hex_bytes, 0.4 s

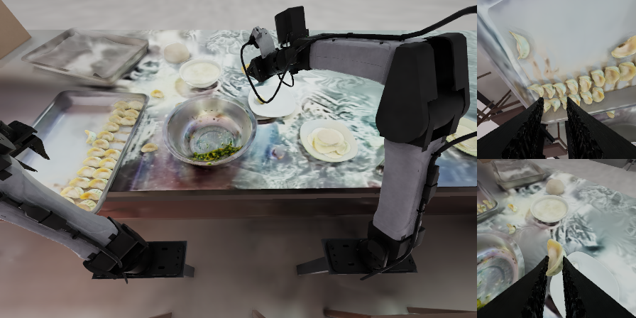R 48 382 593, -54 60 59, 74 0 67, 21. L -503 425 262, 3 100 -2, 40 1 92, 36. Camera 541, 1 84 54, 100 -1 0

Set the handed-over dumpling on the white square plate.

78CAC08D3775747855C929736678E28068067E09AB
